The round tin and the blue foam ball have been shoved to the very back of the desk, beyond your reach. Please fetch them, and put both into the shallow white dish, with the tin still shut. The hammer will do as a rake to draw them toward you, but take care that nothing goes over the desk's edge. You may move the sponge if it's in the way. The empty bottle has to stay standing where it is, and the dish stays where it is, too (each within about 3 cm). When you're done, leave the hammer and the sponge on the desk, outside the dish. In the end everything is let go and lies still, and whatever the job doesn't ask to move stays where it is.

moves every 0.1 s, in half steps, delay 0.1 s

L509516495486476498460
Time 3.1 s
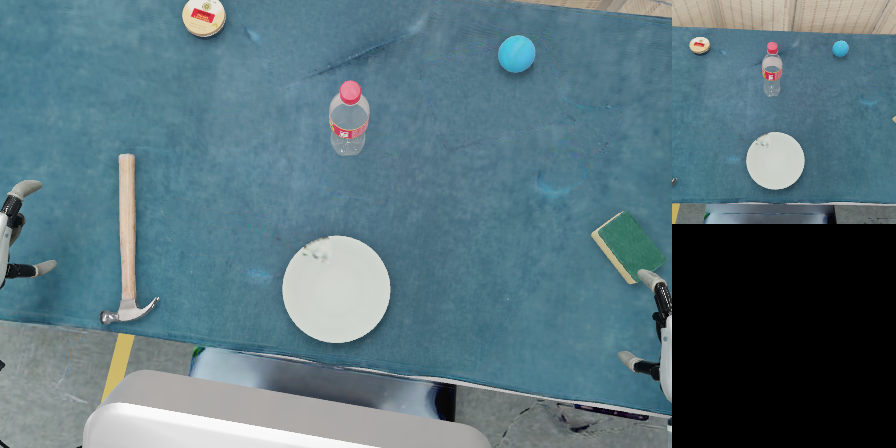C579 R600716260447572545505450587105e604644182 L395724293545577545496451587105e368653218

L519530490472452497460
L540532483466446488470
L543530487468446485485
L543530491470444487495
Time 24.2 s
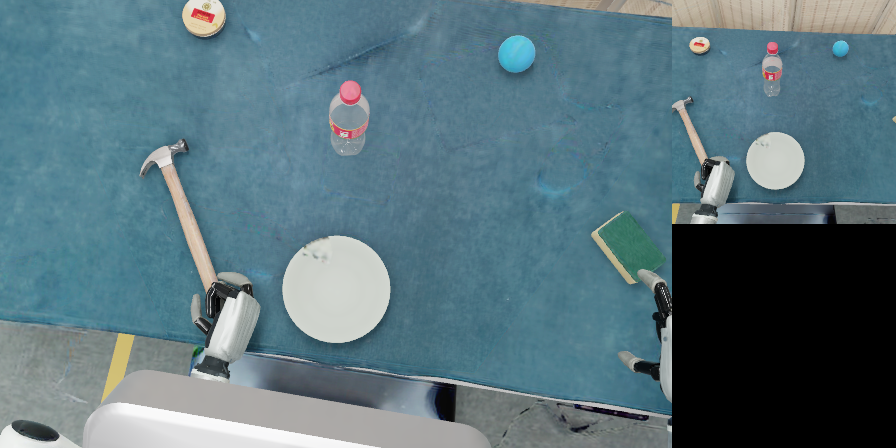C579 R600716260447572545505450587105e604644182 L448763274446557562576500565040e403705216

hold
L501518494
L503536490
L505538489500502500500
L505530493
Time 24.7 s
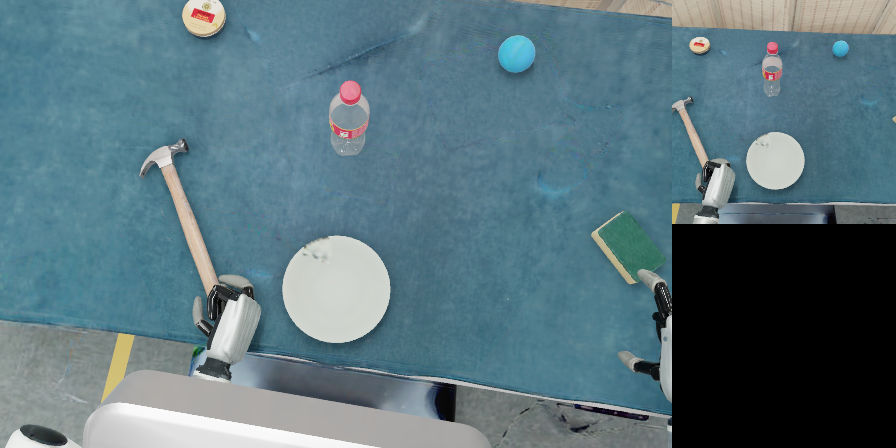C579 R600716260447572545505450587105e604644182 L448767273447558562576499565040e405707215

L502526496
L502524498
L502514498
L502504498
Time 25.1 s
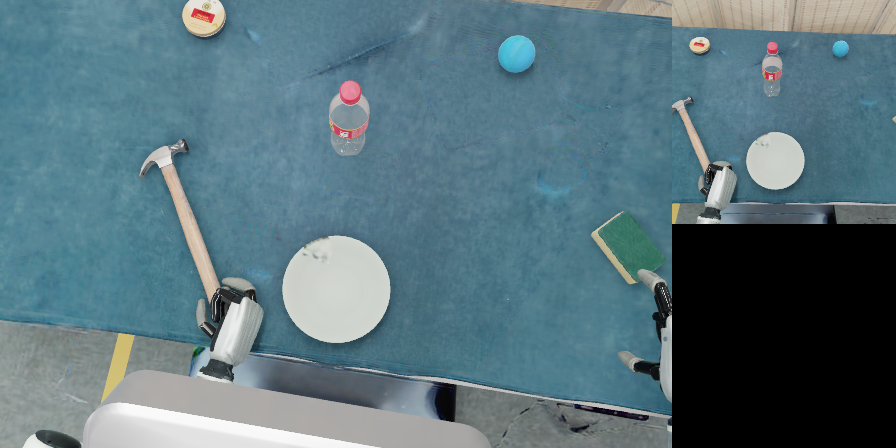C579 R600716260447572545505450587105e604644182 L448773272447557562576499565040e409709213

hold
hold
L502500498500502500460
L502500498500502500460
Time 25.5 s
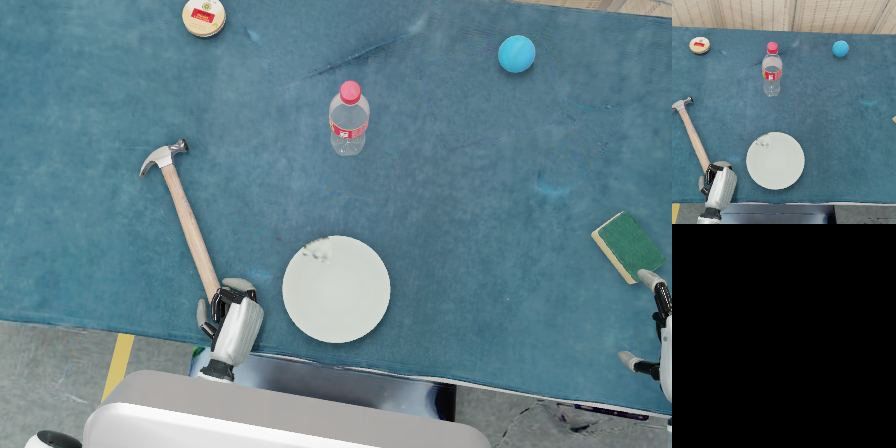C579 R600716260447572545505450587105e604644182 L449773272447557563576499565034e409709213

L500500500500500500476
L498500500500500502476
L498500500500500500476
hold
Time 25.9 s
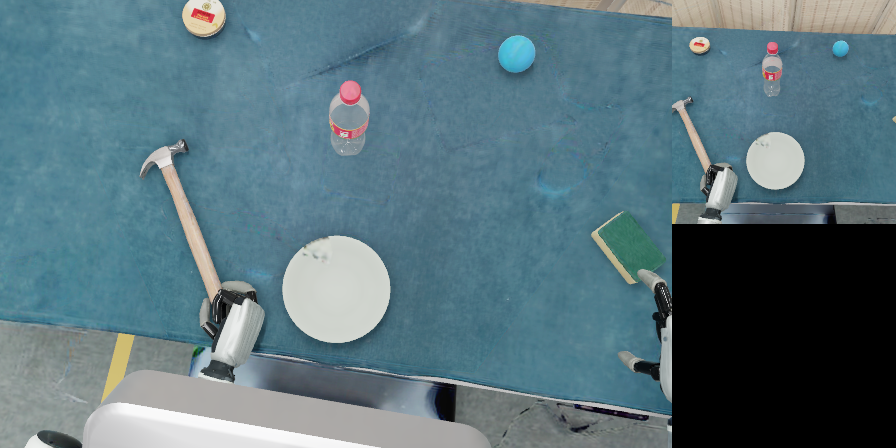C579 R600716260447572545505450587105e604644182 L449773272448557563576499565028e408708213

hold
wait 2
L476472501490510497490
L452442503477520493490
L436434517475524491490
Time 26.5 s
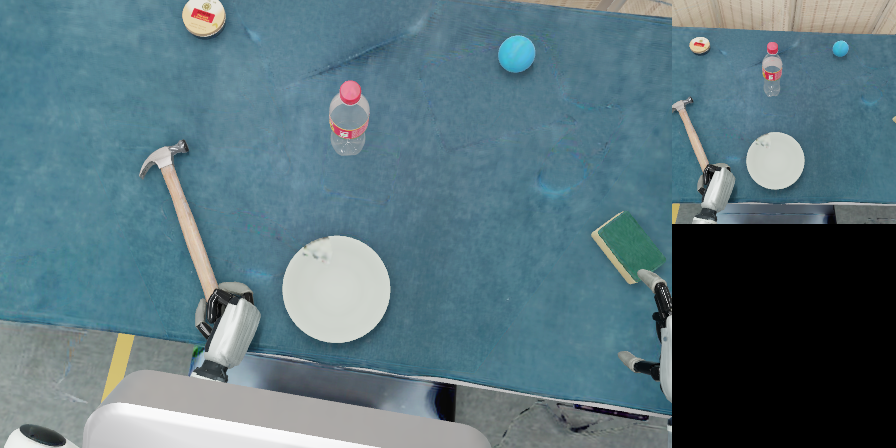C579 R600716260447572545505450587105e604644182 L446769272452562562579501561028e402703217

L433436530477524495490
L437448551482522498490
L443456569488520499490
L449464586492520503490
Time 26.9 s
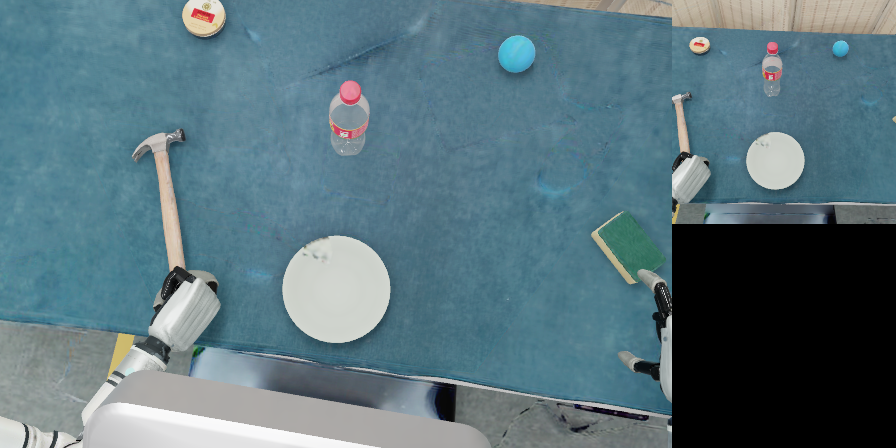C579 R600716260447572545505450587105e604644182 L435759278466576556588504548028e383679233

L454470596496518504490
L453472604499518506490
L454474606498518504490
L455474604499518506490
